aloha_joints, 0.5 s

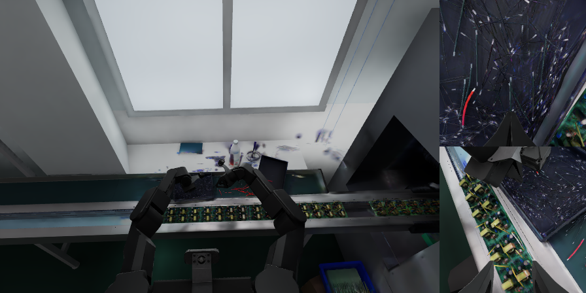R joints -62 23 58 -59 -89 27 69, 561 -57 165, 2 71 -70, 77 -46 -44, 33. L joints 65 -8 -55 28 43 -49 -70, 607 111 45, 5 -12 -99, -91 -42 0, 0. Camera -109 -54 1141, 70 -1 -72, -3 -100 -2
[1.139, -0.145, -0.968, 0.496, 0.749, -0.857, -1.222, 0.00, -1.086, 0.406, 1.021, -1.032, -1.558, 0.473, 1.199, 0.33]

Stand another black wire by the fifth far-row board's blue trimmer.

[1.136, -0.154, -0.952, 0.515, 0.760, -0.859, -1.223, 0.00, -1.086, 0.406, 1.021, -1.032, -1.558, 0.473, 1.199, 0.34]
